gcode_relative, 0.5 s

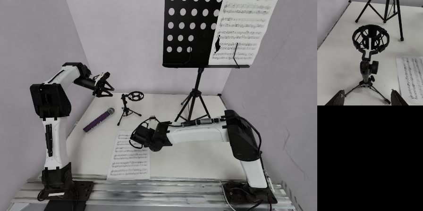R 233 33 105, 69 8 -72, -13 99 -2, 33. L 461 299 229, 11 -85 -51, -99 -13 1, 61. Camera -169 14 676, 76 -1 -66, 1 -100 2

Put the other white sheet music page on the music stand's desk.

T1 G91 G1 X-3.8 Y11.0 Z-21.5 A-0.5 B2.3 C-1.6 S33.7
T2 G91 G1 X0.0 Y0.0 Z0.0 A0.0 B0.0 C0.0 S61.5
